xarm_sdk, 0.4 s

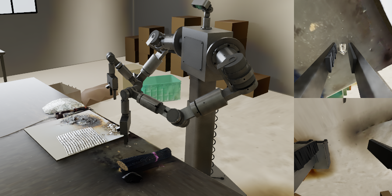R 414 -540 70, -1 -1 -100, 2 -100 1, 96. L 500 105 8, 0 0 -100, -40 -92 0, 21. Camera 944 1675 877, -32 -88 -34, -94 34 0
right.set_servo_cartesian([414.3, -540.0, 70.1, 179.6, 0.3, 1.1])
right.set_gripper_position(849)
left.set_servo_cartesian([500.3, 105.5, 8.4, 180.0, 0.1, -23.8])
left.set_gripper_position(186)

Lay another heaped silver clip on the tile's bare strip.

left.set_servo_cartesian([500.2, 105.5, 2.2, 180.0, 0.1, -23.3])
left.set_gripper_position(185)
